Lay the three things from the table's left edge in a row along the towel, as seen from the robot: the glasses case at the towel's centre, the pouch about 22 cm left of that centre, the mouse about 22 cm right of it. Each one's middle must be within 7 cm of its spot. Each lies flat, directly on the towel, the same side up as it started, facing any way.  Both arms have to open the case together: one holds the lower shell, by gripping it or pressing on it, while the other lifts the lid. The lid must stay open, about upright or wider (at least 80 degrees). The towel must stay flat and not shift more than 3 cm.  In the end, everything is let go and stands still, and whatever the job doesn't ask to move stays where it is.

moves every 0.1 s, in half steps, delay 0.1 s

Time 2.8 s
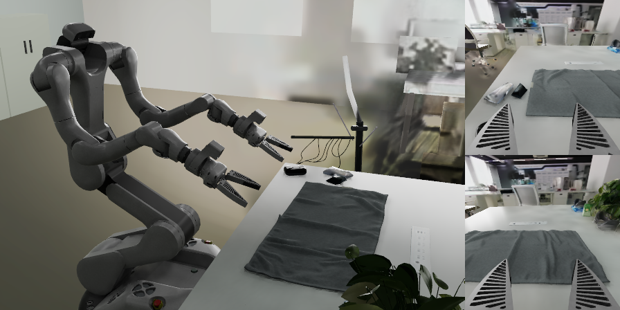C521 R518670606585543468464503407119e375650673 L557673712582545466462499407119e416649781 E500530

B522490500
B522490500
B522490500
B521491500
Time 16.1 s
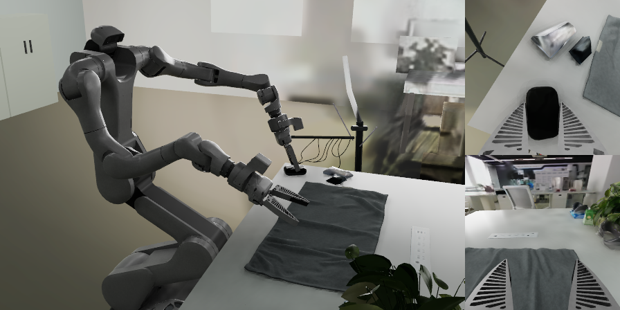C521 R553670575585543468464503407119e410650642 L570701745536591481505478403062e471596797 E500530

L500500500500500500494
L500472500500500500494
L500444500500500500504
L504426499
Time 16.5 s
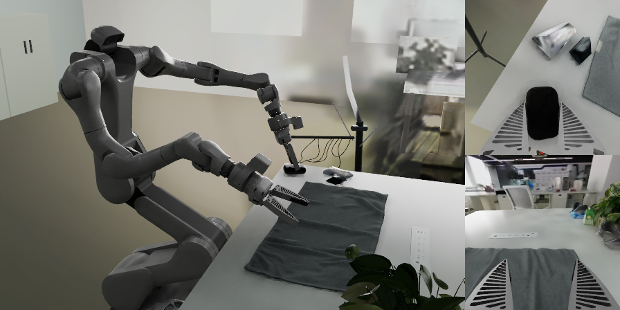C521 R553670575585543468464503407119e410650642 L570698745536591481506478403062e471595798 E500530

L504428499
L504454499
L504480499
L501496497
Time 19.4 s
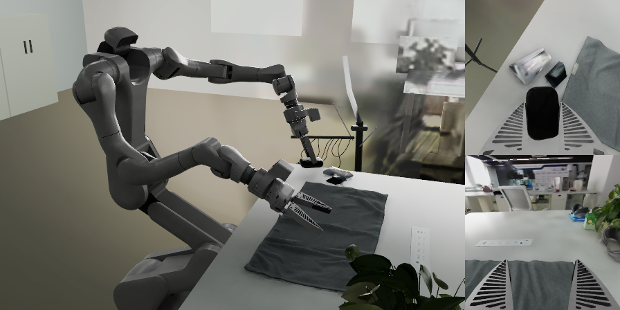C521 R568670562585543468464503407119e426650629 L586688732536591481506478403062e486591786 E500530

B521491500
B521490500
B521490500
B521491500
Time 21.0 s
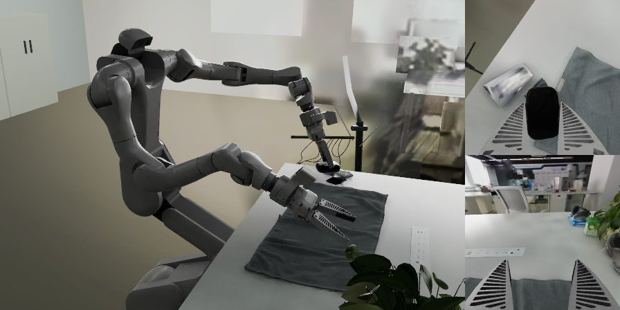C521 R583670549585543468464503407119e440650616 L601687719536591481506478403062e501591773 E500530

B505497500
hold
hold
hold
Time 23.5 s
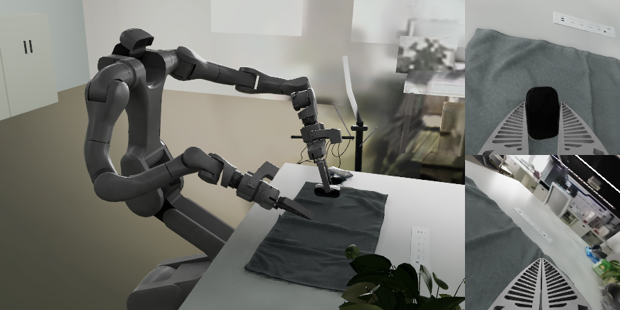C521 R562678586590539478507439421000e403658601 L588689658526592469469477407062e518593747 E500530

R481514539479488506500 L496486427497512497500
R483514545479486506500 L495492425499512498500
R486512542479486506500 L488500428500512500500
R489512545478488504500 L485502427500512500500
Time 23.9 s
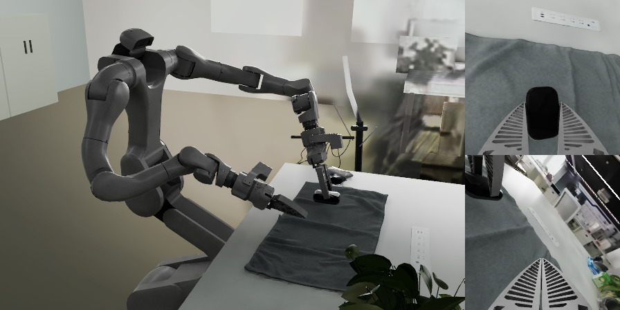C521 R558681595590539481517428432000e400657597 L586688644524591467462477410062e521590738 E500530

R491512550476488505500 L485508427500514500500
R494510545479488506500 L487508430499514498500
R497508542478488504500 L488526440499508498500
R499510549478486504500 L488548447500504500500e501506446
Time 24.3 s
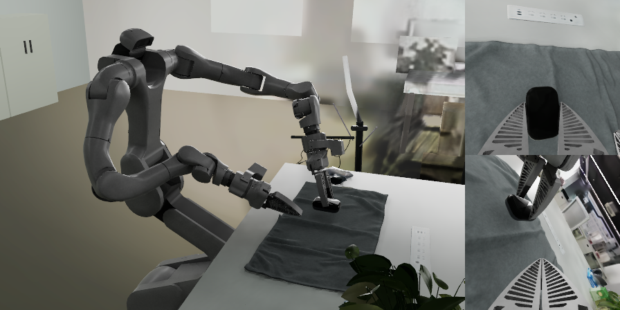C521 R556684606590540483526420446000e402655593 L583690631521591464455477414062e523590727 E500530

R501514547481488505500 L489554455e500510449
R502510546476488505500 L500524472
R502514557474486505500 L502506489
R505506543480490503500e522504513 L500504500
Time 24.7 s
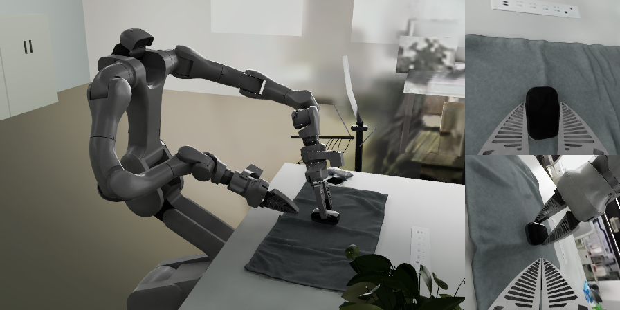C521 R555688618590542486534414462000e406655592 L581696624520591464454477415062e523591720 E500530

R509504541481490501500e520506518 L501504502
R500518558481486505500 L501504502
R501516553481488505500 L501504502
R508498521489496500500e509504518
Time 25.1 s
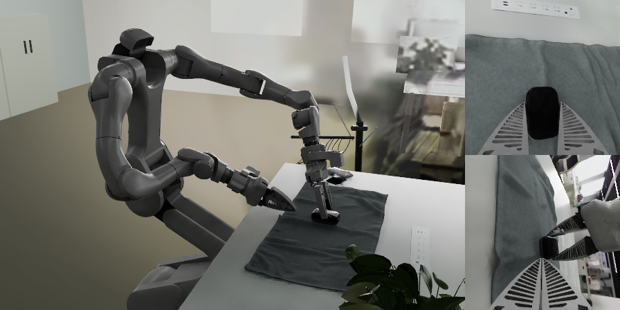C521 R554692629590543488540411478000e411655593 L582696624521591464454477414062e523591720 E500530

R505500519492496501500e498508522
R496512529491494504500
R495514532491492505500
R501504521493494503500
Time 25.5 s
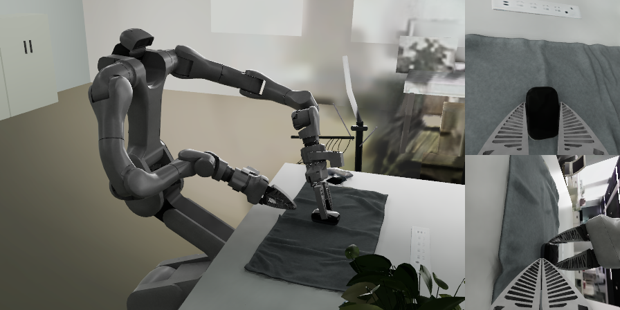C521 R555692633589543489542410486000e413656596 L582697624521591464454477414062e523591720 E500530

R503500514494496500500e491508522
R500502513496498500500e483510528
R493516520497496503500
R494512519495496504500
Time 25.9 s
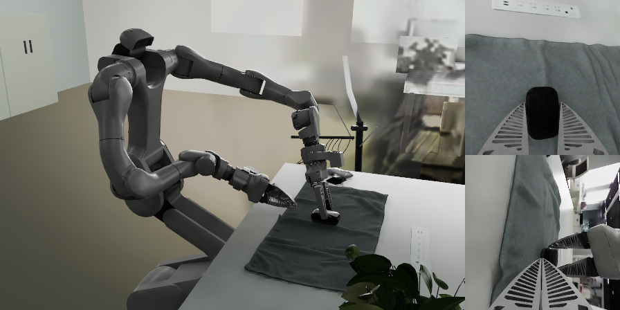C521 R556692636590543489542410491000e413657599 L582697624521591464454477414062e523591720 E500530

R498506518494496502500
R502500510e491506521
Re486506518
R494510507
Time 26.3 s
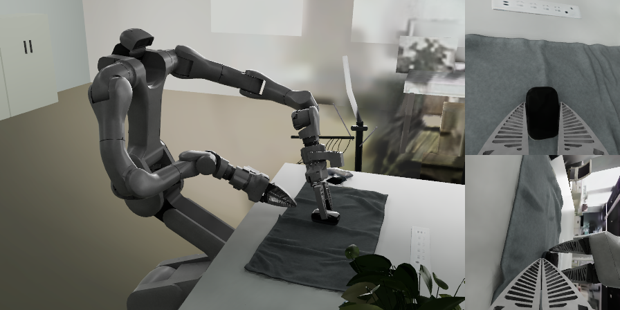C521 R556693638590543489543410495000e413657600 L582697624521591464454477414062e523591720 E500530

R496506501
hold
hold
L499506498
L499512498
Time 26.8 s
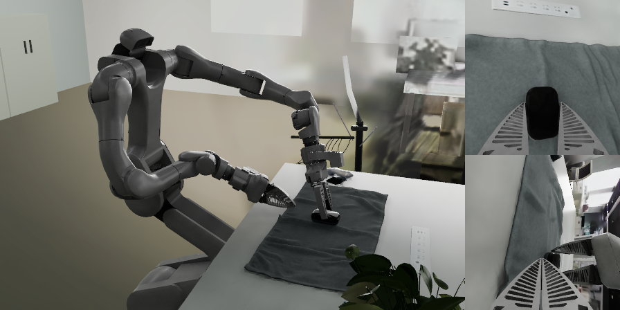C521 R555694639589544490543410495000e412657601 L582697624521591464454477414062e523591719 E500530

L500514500
L501512502
L501510502
L500510500
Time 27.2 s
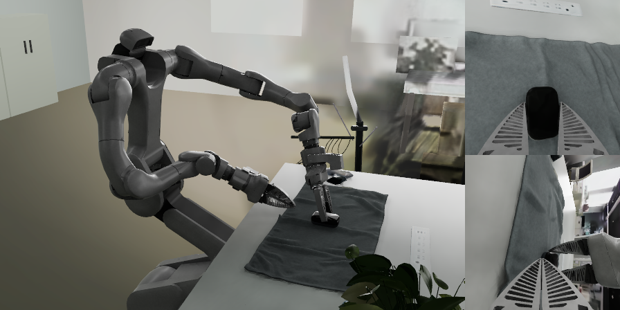C521 R555694639589544490543410495000e411657602 L582699624521591464453477415062e523592719 E500530

L500508500
L498510501
L500500500
L500500500
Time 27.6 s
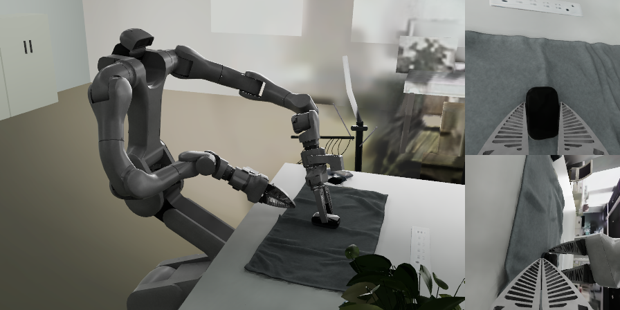C521 R555694639589544490543410495000e411657602 L582700623521591464454477415062e523592719 E500530

L499498503
L497496503
L497498503
hold
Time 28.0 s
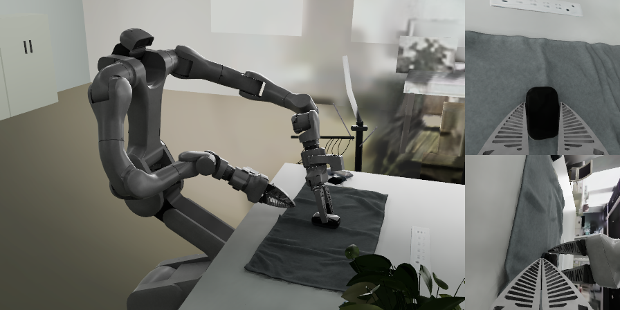C521 R555694639589544490543410495000e411657602 L582700623521591464454477414062e523592718 E500530

hold
L499498503500500500514
L499498503500500500512
L498498501500500500509
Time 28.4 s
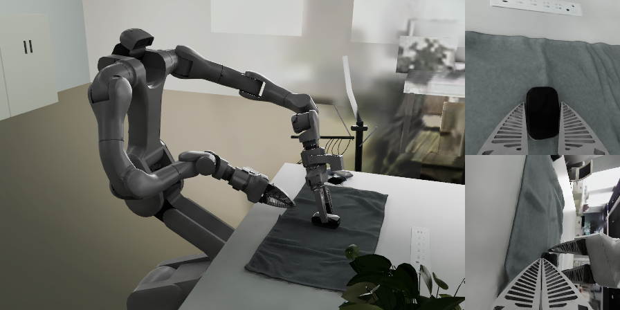C521 R555694639589544490543410495000e411657602 L582700624521591464454477414069e523592718 E500530

hold
hold
hold
R506504498 L500490500500500500517
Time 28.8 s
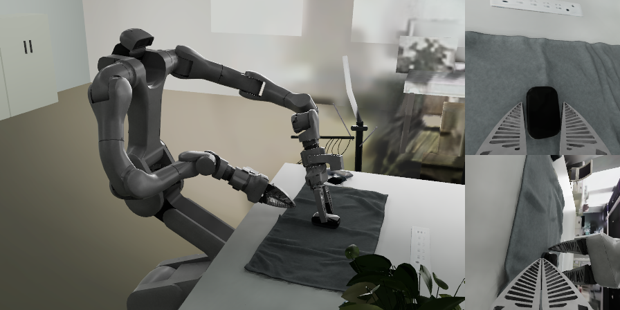C521 R555694639589544490543410495000e412657602 L582699624521591464454477414073e523592719 E500530

R511508496 L500480500500500500517
R519514493 L504480499504498492512
R524516491 L507482495504494483505
R525516488 L504484492507488474500
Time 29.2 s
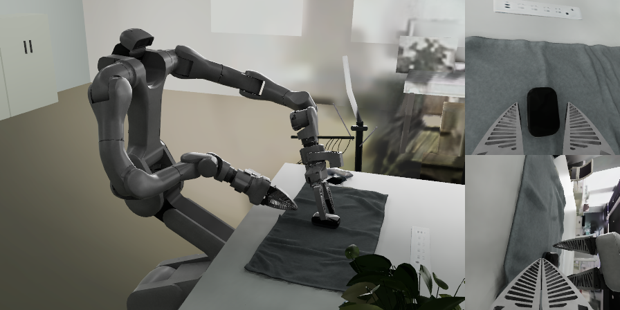C521 R557696637589544490544410495000e412657602 L582696624525591466454480413090e523593720 E500530

R525516488e507502512 L502486495510486470500
R524512491e507502512 L500492494511486468500
R518516497 L500498496513486465500
R516514498 L493504492511488468500e512400423
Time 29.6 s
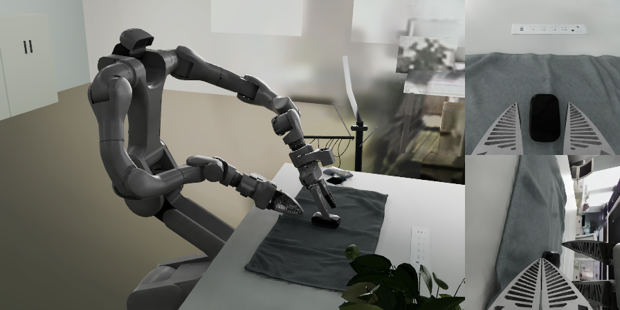C521 R562698635589544489543410495000e414658604 L582696624546586477460497409091e522596720 E500530

R516508496 L524468491509484460500e502362382
R516504496 L537456484505486462495e488392378
R515504494 L535460480503490467495e475428390
R512502498 L521464471499496479500
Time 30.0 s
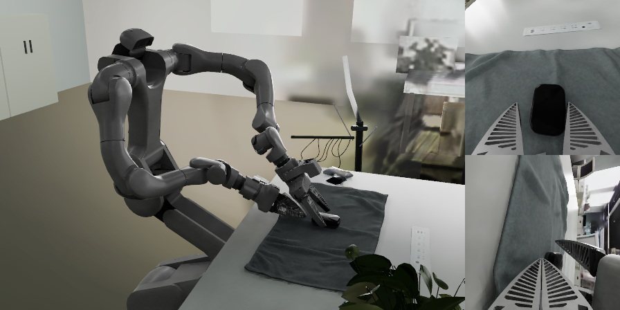C521 R565701634589544490544410495000e415658604 L582699626563577489469512406088e522581704 E500530

R508500499 L508482476496500491500
R508498499 L506502493
R510500498 L506508498e489484472
R510500498 L503512497e485480465
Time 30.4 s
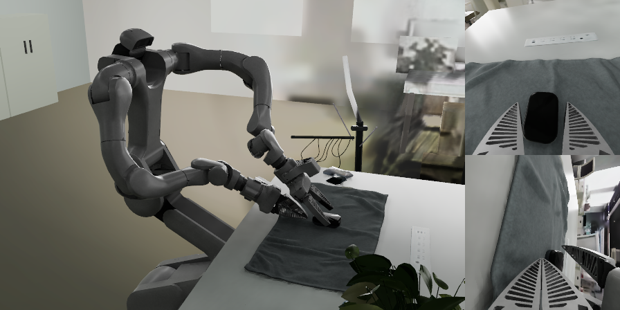C521 R566701633589544490544410495000e415657605 L583698624567574490471513405086e519578697 E500530

R508498499 L510492486
R506498500 L508490488
R504498500 L505494496e496492491
R504498500 L506494498
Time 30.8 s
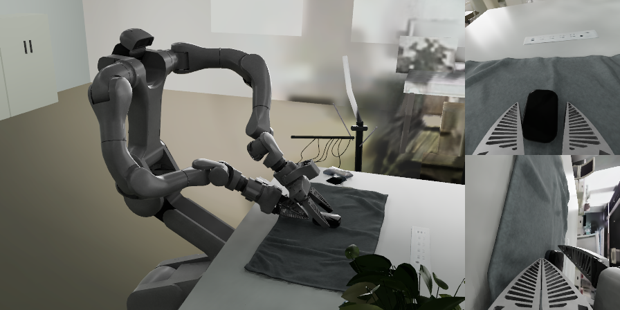C521 R566702633589544490544410495000e416657605 L583699624567573489471513405086e518576693 E500530

R504496500 L506492493
R504496500 L501498497
hold
hold
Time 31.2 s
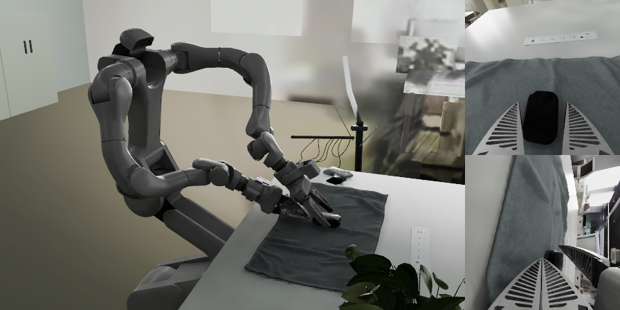C521 R567701633589544490544410495000e416657605 L584698623568573489471513405086e517575692 E500530

hold
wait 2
L500500500501500502493
L500500500501500502493
L500500500500500500486
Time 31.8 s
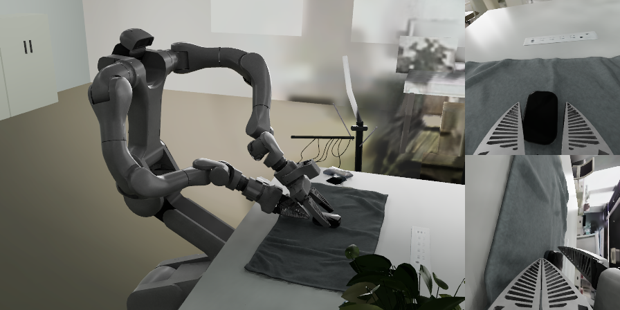C521 R567701633589544490543410495000e416657605 L584698623567573489471513405081e517575692 E500530

L500500500500500500486
L500500500500500500486
L500500500500500500486
L500500500500500500486
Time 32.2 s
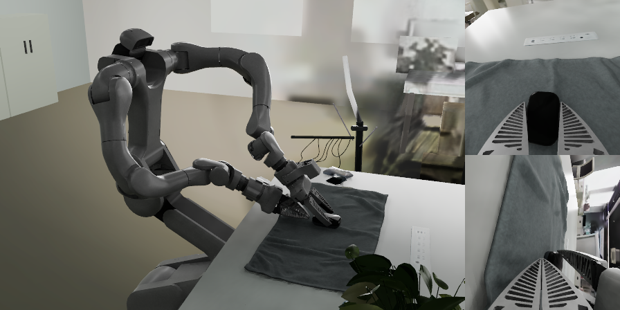C521 R567701633589544490543410495000e416657605 L584698623567573489471513405062e517575692 E500530

L500500500500500500493
L500500500500500500493
L500500500500500500493
hold
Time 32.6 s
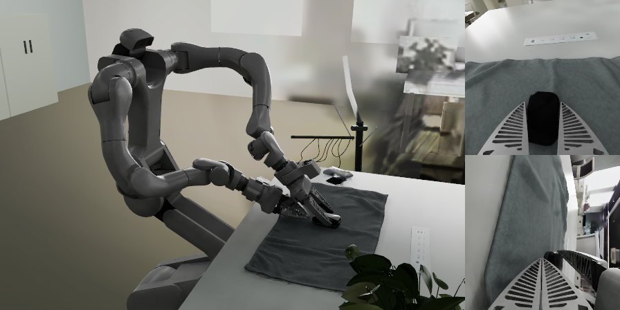C521 R567701633589544490543410495000e417657605 L584698623567573489471513405062e517575692 E500530

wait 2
R502500499
R506500498
R509500496
R512500498
R512500498
R512498498
